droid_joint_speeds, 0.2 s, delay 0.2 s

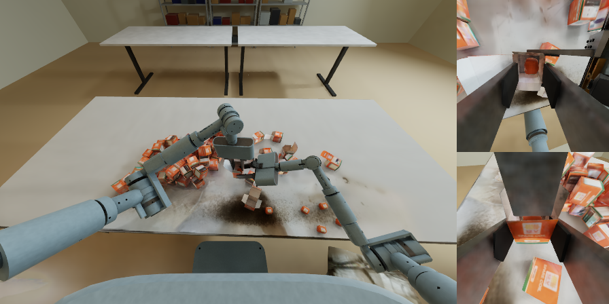R joints 137 -71 -114 -87 74 72 -54, 515 -57 100, 19 82 -55, 97 -23 -1, 47. L joints -150 -108 148 -79 -36 105 -58, 519 -41 142, -4 -17 -98, -22 -96 17, 36. Base. Camera 170 2 717, 60 0 -80, 0 -100 -1

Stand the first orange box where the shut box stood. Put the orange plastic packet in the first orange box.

[0.00, 0.00, 0.00, 0.00, 0.00, 0.00, 0.00, 0.50, -0.10, 0.16, 0.06, -0.22, -0.19, -0.07, 0.90, 0.60, 0.000, 0.000, 0.00]
